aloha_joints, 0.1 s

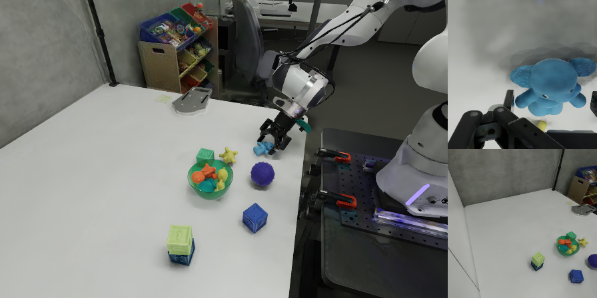R joints -84 58 40 -133 43 176 -142, 409 -212 22, 44 39 -81, -67 75 -1, 83. Camera 347 554 663, 22 -73 -65, -96 -29 0
[-1.468, 1.008, 0.694, -2.322, 0.742, 3.071, -2.479, 0.95]

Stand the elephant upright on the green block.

[-1.453, 1.049, 0.693, -2.292, 0.741, 3.091, -2.491, 0.95]
